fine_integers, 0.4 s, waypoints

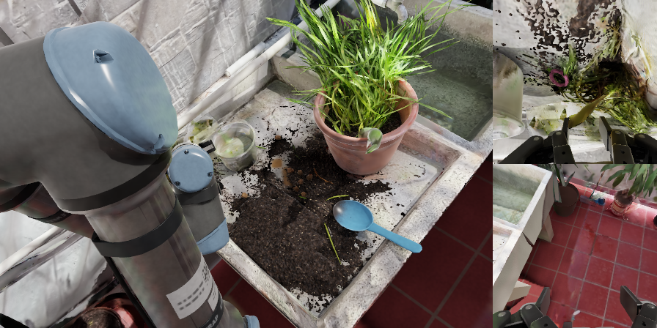R 368 -371 413, 47 -2 -88, -1 -100 2, 88. L 445 525 72, 43 60 -67, -79 61 5, 41. Camera 80 -2 753, 45 42 -79, 44 -87 -22
36848,-37125,41300,30263,-8,7595,8759,44451,52511,7217,-10142,21318,5091,4122

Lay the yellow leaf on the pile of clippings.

36849,-37124,41303,30263,-8,7595,8760,44075,54449,5781,-9387,21542,5570,206
